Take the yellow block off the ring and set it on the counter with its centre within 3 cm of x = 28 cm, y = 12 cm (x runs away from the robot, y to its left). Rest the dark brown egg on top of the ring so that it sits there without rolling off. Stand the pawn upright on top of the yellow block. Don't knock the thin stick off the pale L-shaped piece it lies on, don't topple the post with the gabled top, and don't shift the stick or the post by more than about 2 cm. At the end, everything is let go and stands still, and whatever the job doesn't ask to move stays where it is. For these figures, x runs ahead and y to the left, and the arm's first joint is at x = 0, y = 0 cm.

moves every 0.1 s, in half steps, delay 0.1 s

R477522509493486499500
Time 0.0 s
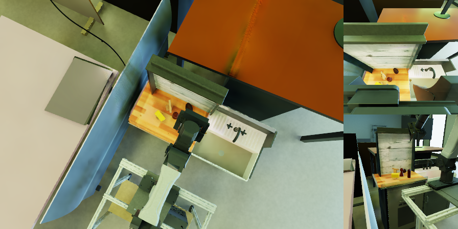C581 R520749285534566566590498456072

R453544518486472498500
R430570524476454498471
R418598525466442497471
R414618524459434499485
R413624518456430499506
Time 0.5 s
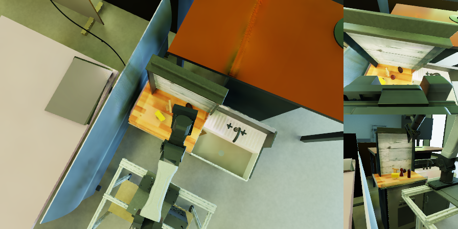C581 R509755291520572567598491480044

R415622514456428499500
R416618510457428498500
R421618509457428498500
R426614510460426497500
R439616513463426497500
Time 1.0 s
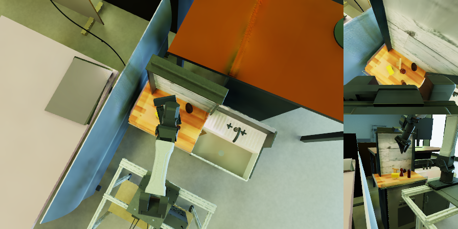C581 R494776295495587548596491526043

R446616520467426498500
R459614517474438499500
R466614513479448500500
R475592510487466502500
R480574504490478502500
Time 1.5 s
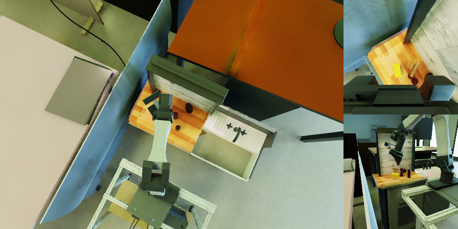C581 R487797300483594530581496558043

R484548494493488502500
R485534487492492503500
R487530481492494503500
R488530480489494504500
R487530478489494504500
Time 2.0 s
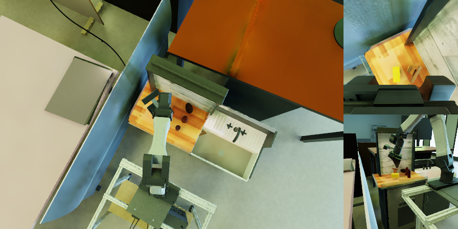C581 R486799302483593531579494561043

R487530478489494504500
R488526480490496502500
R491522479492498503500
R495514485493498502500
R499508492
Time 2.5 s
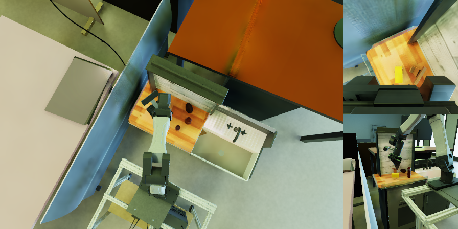C581 R485803300480594527578498563043

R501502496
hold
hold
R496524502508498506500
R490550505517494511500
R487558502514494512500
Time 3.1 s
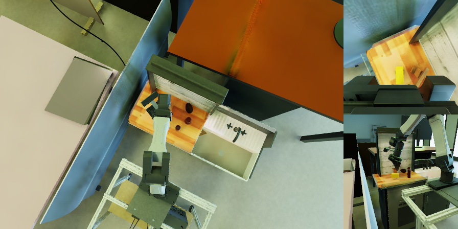C581 R484805301479593529577497564043

R489554501505496510500
R494540508500498506500
R497530510
R501514508
R503504508
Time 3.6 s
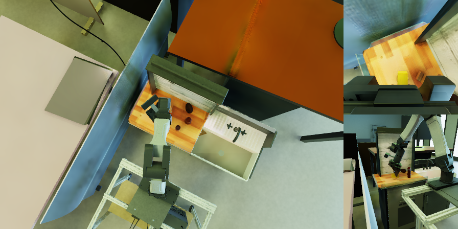C581 R481816300473592530575500566043

R503498508
R505498507
R506498508
R506498508
R503498505
R502498504
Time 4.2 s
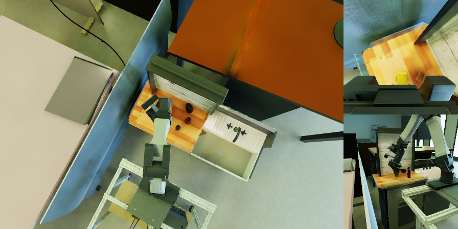C581 R481816301473591531575499566043

hold
hold
R502498501503500500460
R502500501503500500460
R501500498500500500472
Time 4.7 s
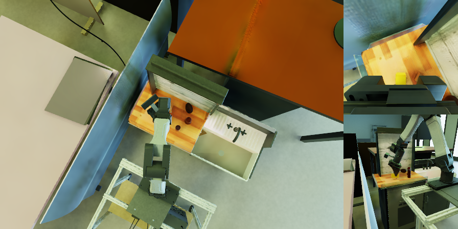C581 R481816302473591532575499566025

R501498498500502500476
R501498498500500500476
R501500498500500500476
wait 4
R502476494500506500490
R503454490500512500490
R507452477500534500490
R511452478507556498490
R515464473505572497490
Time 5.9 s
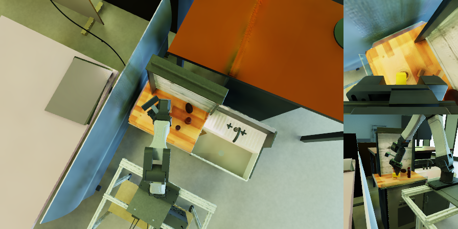C581 R481813298474591533579501561025

R517476467503578497490
R517484467500582497490
R519486469503584497490
R516486472504584495490
R513486472505584497490
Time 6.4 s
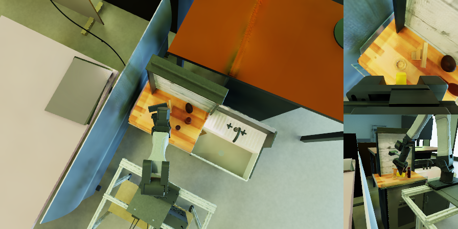C581 R485811288495592539599500514025

R514490475505584497490
R515494473507584495490
R514510478508576497490
R513522482510568495490
R511528493508546497490
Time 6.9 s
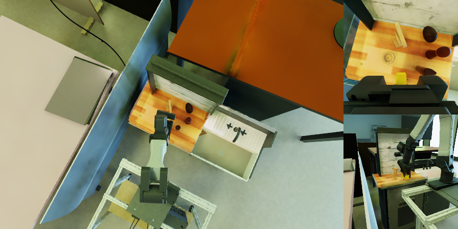C581 R488815280514592537595498469025

R506530502505528497490
R502524507503514497490
R502518501500508497490
R500506503501506496490
R499502507
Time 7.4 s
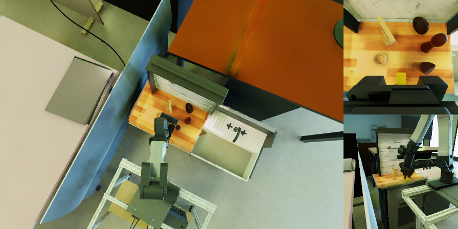C581 R488819279518591537591499459025

R499500507
R499500507
R499500507
R499500507
R499498507
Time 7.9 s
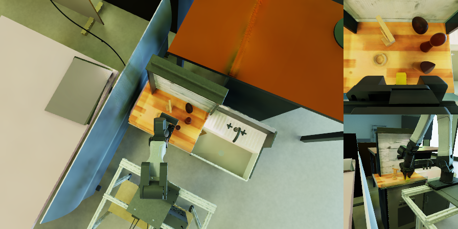C581 R488819279520591537591498458025

R500500506
R500498506
R500500506
R500498506
R500500506
R500500506
R500500506500500500539
R500498506500500500539
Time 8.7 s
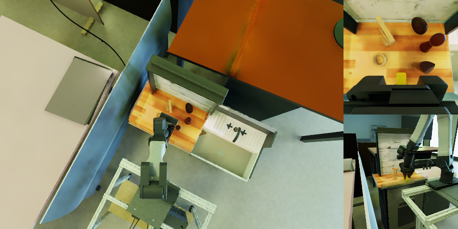C581 R488819279521590537590497457028

R499498504500500500535
R501490508503498500513
R501490508
R499490507
R499492504
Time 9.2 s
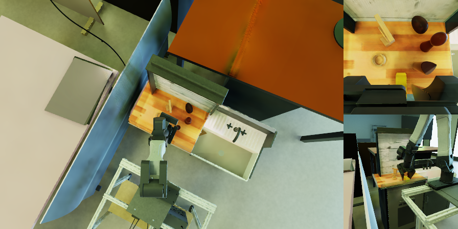C581 R488820279521591537590497457062

R500494503
R499494502
R499494502
R500494503
R500496503
hold
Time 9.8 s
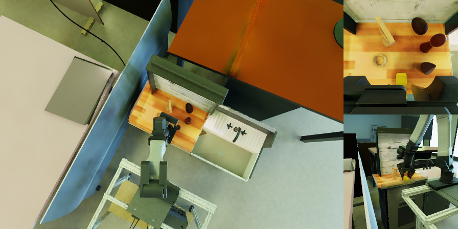C581 R488820280521590537590497457062

hold
hold
R497474495
R495448488
R522418505512510495495
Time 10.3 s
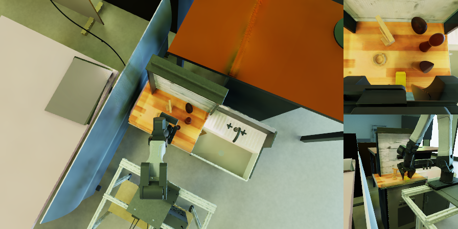C581 R488816277521592535590496457062

R548402527525518490495
R581406543530528483500
R607416544531534479500
R616434543527534478500
R617444545525532477500
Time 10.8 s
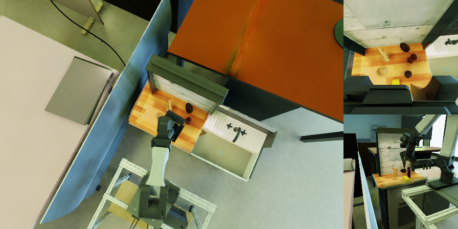C581 R499799284532582548584499446056

R600476543517524483500
R583508539509516487500
R553542521498510493500
R532556506491504498500
R518542497490504499500
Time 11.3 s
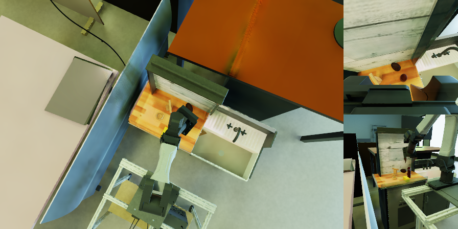C581 R515794294545571554577500436056

R514530493492504501500
R511524493494504500500
R511520493494504500500
R511522493494504500500
R511522493494504500500
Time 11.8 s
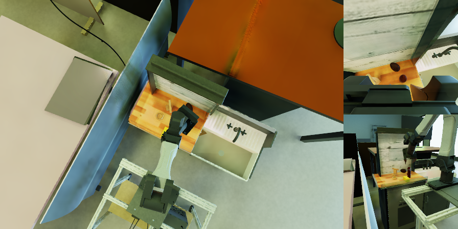C581 R516796294545572553577499436056

R507516495
R504508498
R504502498
hold
hold
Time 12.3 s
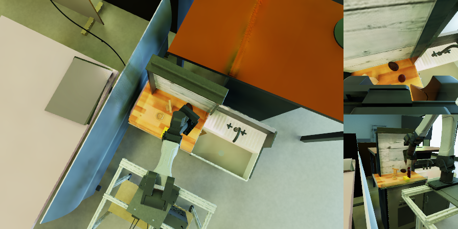C581 R517798293546573551576498435056

hold
hold
R508520506
R517540514
R519552511
R515554507
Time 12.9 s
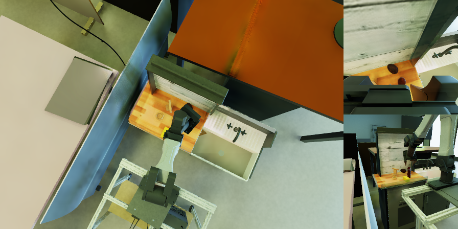C581 R520803296548572551575497434056

R508542509
R502536510
R499526510
R498520509
R497510510
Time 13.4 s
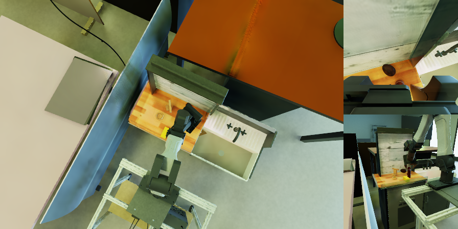C581 R523810297548573549574496433056

R495504509
R494500508
R494498508
R494498508
R494498508
R494498508
R495498506
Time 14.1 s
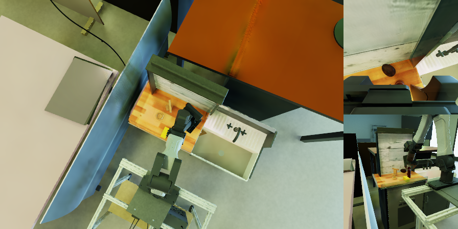C581 R523811297547573550575496434056

R497498503
hold
hold
hold
hold
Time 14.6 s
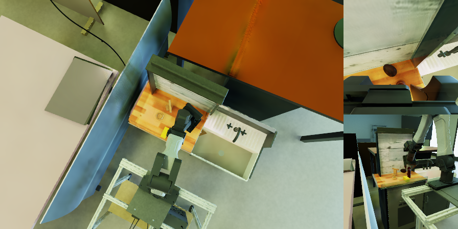C581 R522811298546573550576497435056

R500500500498500499460
R500500500498500499460
R500500500500500500460
R498502499500500500473
R498502496500500500474
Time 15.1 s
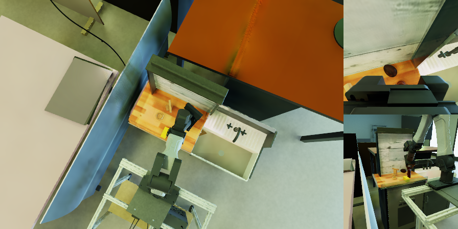C581 R522810298546573551576497435027

R498502496500500500474
R498502496
R498502496
R498502496
R498502496
R498502496
R498504496
R498504496
R498504496
R497504495
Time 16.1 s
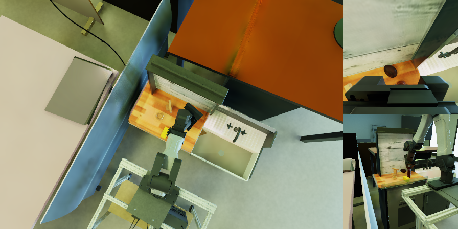C581 R523810299546572551576498435027

R498504496
R498502496
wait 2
R500472497
R500442497497498500490
R499390502501488498490
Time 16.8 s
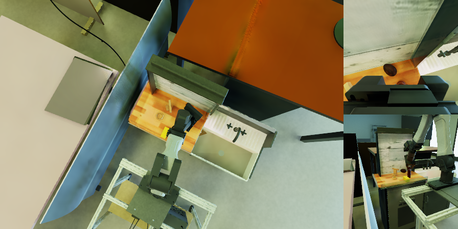C581 R522810296546575549576496435027

R502340523511480496490
R486316522521472494490
R466320506524466494490
R429390466518464494490
R403450444514466496490
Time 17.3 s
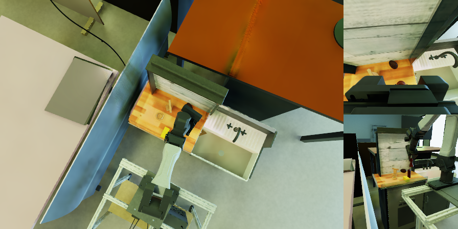C581 R516784289539574555584496446026

R374510438506476500490
R369544441499486502490
R400558472
R436562495503512500490
R475552508504516498490
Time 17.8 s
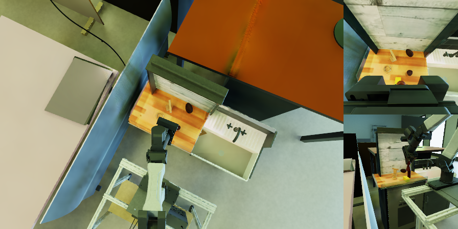C581 R492790281527573563593498463026

R496552499500516500490
R508530497500514497490
R507512498500510497490
R504500501501506498490
R503498503
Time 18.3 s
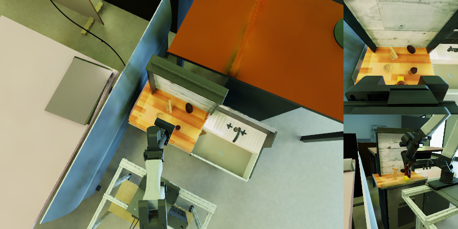C581 R489798281530573561591498458026

R503498503
R503498503
hold
hold
hold
hold
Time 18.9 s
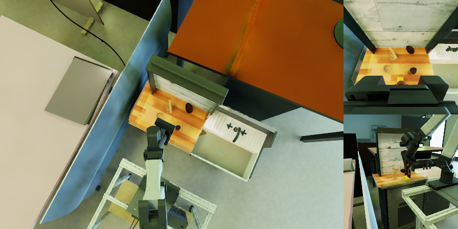C581 R490798281531572561590498457026

hold
R499508502
R497514503
R498520499500502500490
R500524494
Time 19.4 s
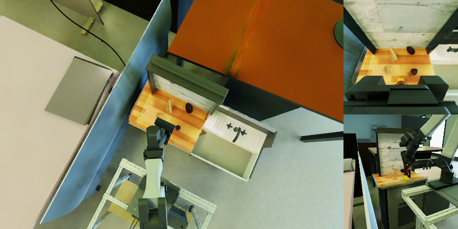C581 R490799282532572562590498456026

R500520494
R500518494
R500518497
R500514497
R500510494
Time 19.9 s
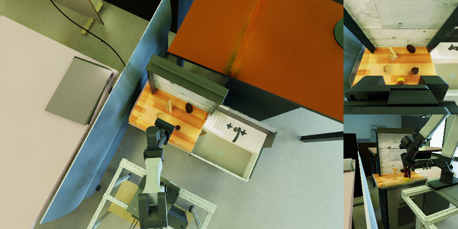C581 R490803282532572562590498456026

R501504496
hold
hold
R500502497498500499539
R501502498498500499539
R500500500500500500535
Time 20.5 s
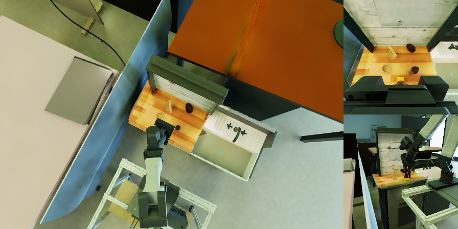C581 R490803281532572562590498455040

R500502500500500500514
hold
hold
hold
hold
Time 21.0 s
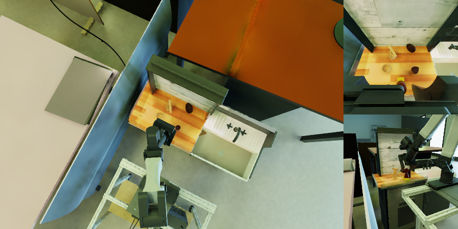C581 R490803281532572562590498455065

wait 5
R493472486
R486444473500498500500
R503404487510484495490
R524374515523470491490
R561404558527454486500
R588446588526442482500
